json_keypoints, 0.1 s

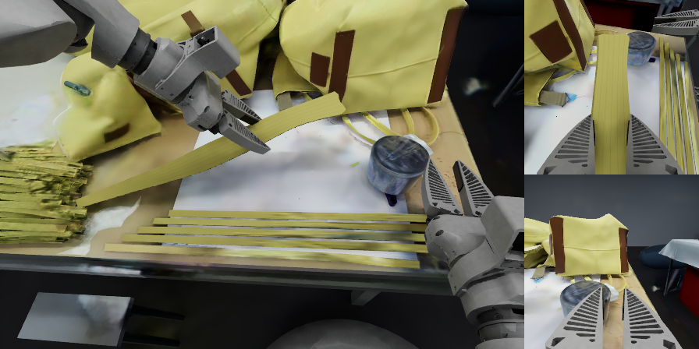R 526 -88 98, 97 -5 -26, -6 -100 0, 33. L 592 232 107, 14 -53 -84, -97 -26 1, 58. Camera 244 131 512, 53 17 -83, 12 -98 -13
{"right": {"points": [410.6, -82.0, 128.9, 527.9, -61.7, 98.2, 524.9, -115.0, 98.1]}, "left": {"points": [575.1, 295.5, 207.1, 553.7, 221.7, 106.9, 629.4, 242.1, 106.4]}}

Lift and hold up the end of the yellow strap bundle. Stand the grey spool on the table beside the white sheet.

{"right": {"points": [403.3, -82.8, 129.9, 517.8, -31.4, 99.9, 520.7, -125.8, 98.1]}, "left": {"points": [575.3, 295.5, 207.1, 573.4, 227.0, 106.8, 609.8, 236.8, 106.5]}}
